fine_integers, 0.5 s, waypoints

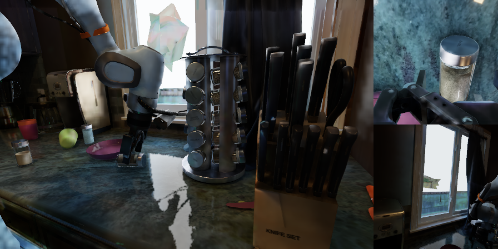R 382 7 34, -8 29 -95, -96 -29 -1, 88. Camera -47 -405 278, 88 42 -24, 42 -91 -4
38229,725,3371,-23589,17442,3513,8817

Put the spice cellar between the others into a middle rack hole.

38596,490,2708,-23789,17318,3558,8398
